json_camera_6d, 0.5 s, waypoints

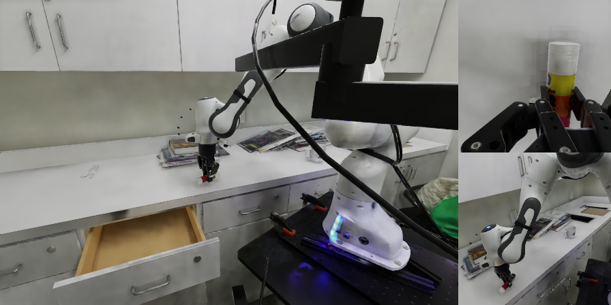R -94 113 950, -2 94 35, 65 28 -71, 29. Camera 466, 0 -94 -34
{"arm": {"position": [-0.094, 0.113, 0.950], "rotation": [0.764, -0.212, 0.610, 0.645, 0.277, -0.712], "gripper": 0.029}}

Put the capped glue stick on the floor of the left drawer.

{"arm": {"position": [-0.199, 0.137, 0.807], "rotation": [0.880, -0.165, 0.445, 0.475, 0.303, -0.826], "gripper": 0.000}}
